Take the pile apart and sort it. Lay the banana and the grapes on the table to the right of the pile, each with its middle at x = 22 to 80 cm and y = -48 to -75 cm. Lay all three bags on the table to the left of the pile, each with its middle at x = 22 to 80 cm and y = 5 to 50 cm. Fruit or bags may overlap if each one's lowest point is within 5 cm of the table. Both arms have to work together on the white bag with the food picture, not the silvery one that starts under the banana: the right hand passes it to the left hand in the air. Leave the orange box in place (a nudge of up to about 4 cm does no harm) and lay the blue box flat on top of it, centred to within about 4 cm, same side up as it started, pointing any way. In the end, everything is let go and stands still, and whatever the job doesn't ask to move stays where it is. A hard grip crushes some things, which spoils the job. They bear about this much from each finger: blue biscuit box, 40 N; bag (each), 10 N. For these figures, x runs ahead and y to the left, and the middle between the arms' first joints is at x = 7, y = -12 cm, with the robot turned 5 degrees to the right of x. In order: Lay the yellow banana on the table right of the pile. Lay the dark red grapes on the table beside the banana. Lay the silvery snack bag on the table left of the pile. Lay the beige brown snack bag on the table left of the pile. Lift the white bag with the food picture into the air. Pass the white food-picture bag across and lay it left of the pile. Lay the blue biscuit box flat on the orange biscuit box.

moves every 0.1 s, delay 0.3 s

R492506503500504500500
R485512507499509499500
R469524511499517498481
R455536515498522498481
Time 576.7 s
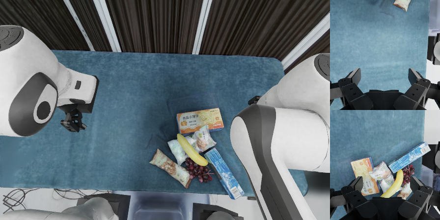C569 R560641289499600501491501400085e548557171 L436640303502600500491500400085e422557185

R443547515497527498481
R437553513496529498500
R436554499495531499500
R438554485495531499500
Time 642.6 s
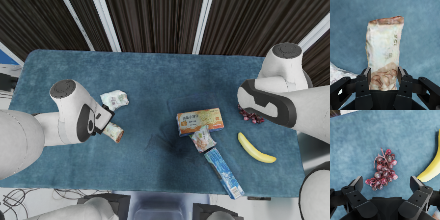C569 R597685329519598494473499404085e563556238 L426697310503600498450500413045e430549234

R437491467496448507485 L415505472501500502500
R432487461497445508500 L417505468
R433484459497444507500 L420506461501499502500
R435484458497443507500 L423506456
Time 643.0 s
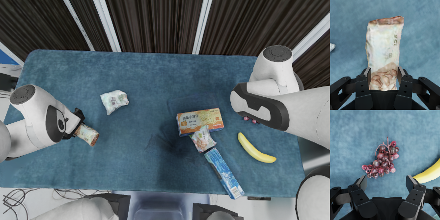C569 R587687328518598496507495400071e561555237 L400698305503600499452500412045e424550234

R437485458497443507500 L437519465
R437487460497443507500 L450531476500500503500
R440489462498445507500 L468536490500501503500
R442490462498447507500 L481537500
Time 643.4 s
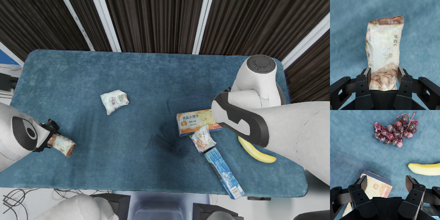C569 R567685321510599499563493423070e554551228 L376699294504600499454501411045e418550234

R454491466498457506500 L490532504
R465492470498466504500 L493526505
R481493477499480503500 L496516505
R493495482499490502500 L497508505
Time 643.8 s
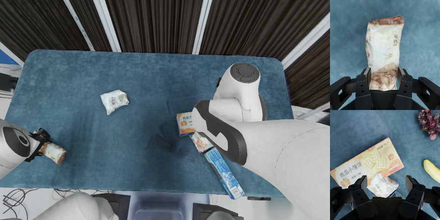C569 R547682314503600499596497471070e548550220 L366707288502600499453500411045e411552240

R500497485500496502500 L498502505
R503497487 L498499505
R502497487 L498499505
R501497487 L499499504
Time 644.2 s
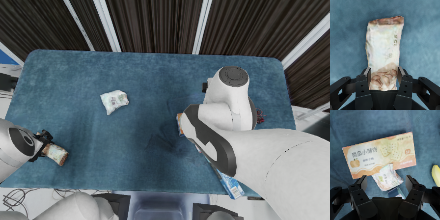C569 R540681310502600498600498494070e546549216 L365712288502600498453499412045e406555246

R501497489 L500499503
R502496492
R501497495
R500498498
